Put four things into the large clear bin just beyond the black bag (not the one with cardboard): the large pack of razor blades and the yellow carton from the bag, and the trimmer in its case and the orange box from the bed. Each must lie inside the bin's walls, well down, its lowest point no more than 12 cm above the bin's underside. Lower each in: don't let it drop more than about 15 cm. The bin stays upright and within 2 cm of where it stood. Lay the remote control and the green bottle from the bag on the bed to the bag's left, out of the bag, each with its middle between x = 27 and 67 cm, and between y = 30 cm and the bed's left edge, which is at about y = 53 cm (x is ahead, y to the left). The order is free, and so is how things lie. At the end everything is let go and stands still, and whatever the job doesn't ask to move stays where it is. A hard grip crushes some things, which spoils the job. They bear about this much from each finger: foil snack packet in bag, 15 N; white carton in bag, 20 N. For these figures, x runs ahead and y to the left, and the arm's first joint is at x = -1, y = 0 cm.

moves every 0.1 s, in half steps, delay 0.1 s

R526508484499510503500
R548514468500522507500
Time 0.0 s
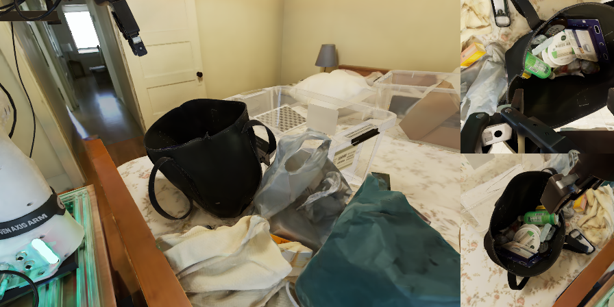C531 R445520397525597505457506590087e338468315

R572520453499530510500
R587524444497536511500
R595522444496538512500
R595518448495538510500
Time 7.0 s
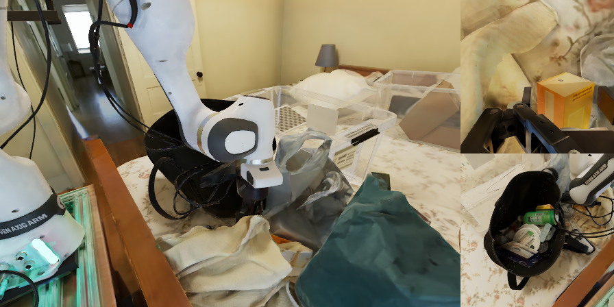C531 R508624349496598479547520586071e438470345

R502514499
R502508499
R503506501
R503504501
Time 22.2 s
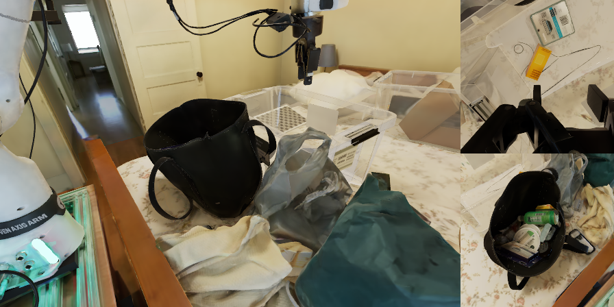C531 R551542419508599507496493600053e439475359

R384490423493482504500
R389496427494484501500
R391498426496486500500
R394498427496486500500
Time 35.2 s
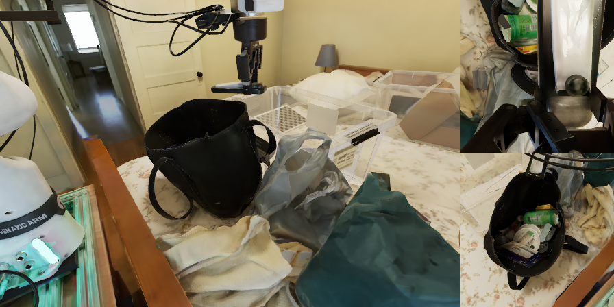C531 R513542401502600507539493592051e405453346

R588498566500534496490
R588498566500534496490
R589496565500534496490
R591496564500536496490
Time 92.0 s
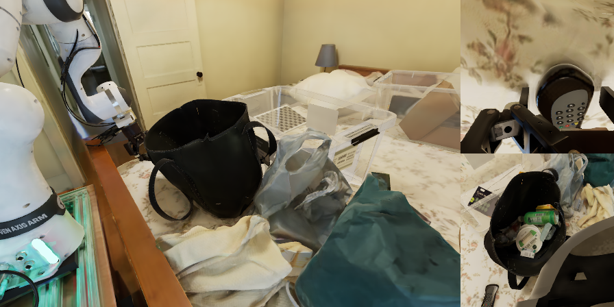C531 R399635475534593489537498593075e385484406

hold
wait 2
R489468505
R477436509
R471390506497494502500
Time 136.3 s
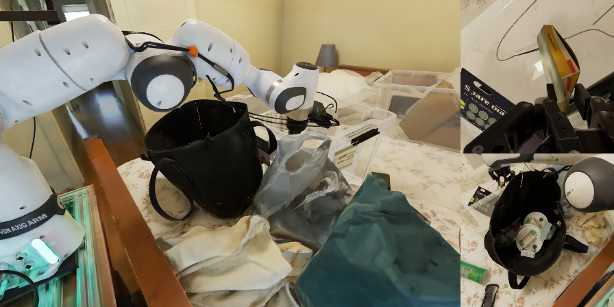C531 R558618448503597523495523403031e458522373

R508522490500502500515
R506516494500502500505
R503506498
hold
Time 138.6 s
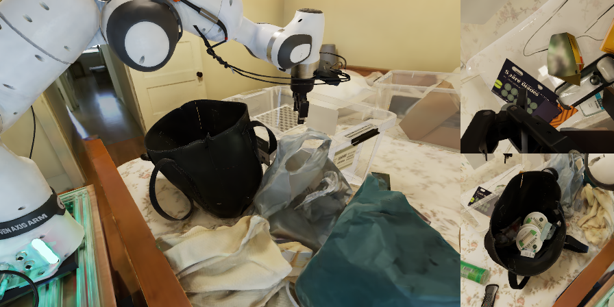C531 R559580447508597523495524403084e453500368

R447364472499500510500
R452384476499498510500
R460430480499498510500
R466468483501498509500
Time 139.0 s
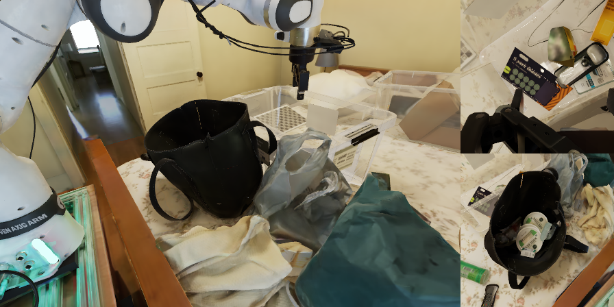C531 R556558445508597522494523403087e449490366

R472494489501500509500e497484480
R475504490501500509500
R479502489501500509500
R484500489500500507500
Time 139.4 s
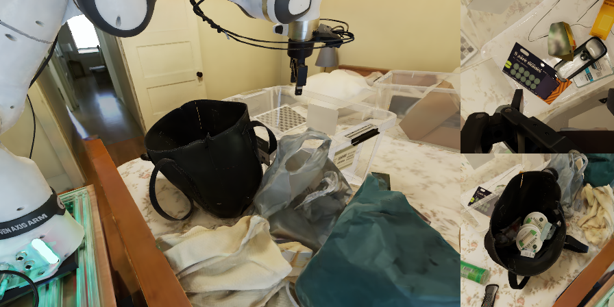C531 R554556444506597523494523403087e448488364

R486498490
R490496495
R493496497
R496496498
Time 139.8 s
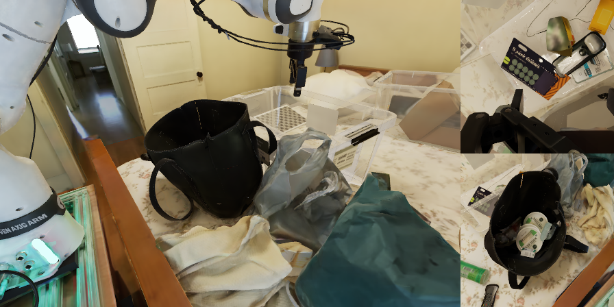C531 R552557443504597523493523403087e448488363

R498498497
R499498498
hold
hold
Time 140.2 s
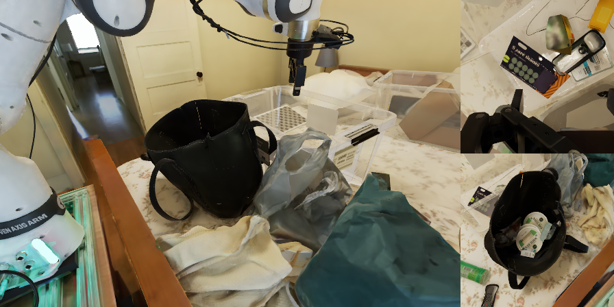C531 R552556443503597523493523403087e448487363

hold
hold
hold
hold
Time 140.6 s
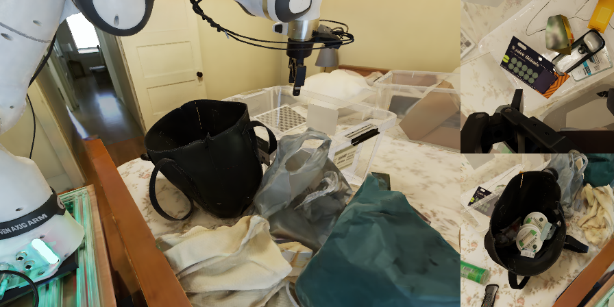C531 R552556443503597522493523403087e448487363

hold
hold
hold
hold
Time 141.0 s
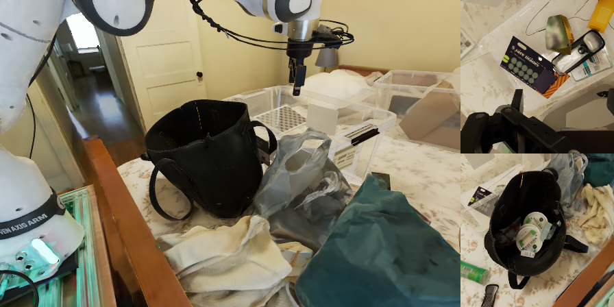C531 R552556443503597522493523403087e448487363

hold
hold
hold
hold
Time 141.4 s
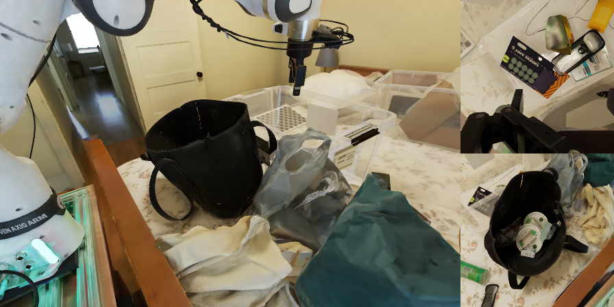C531 R552556443503597522493523403087e448487363

done
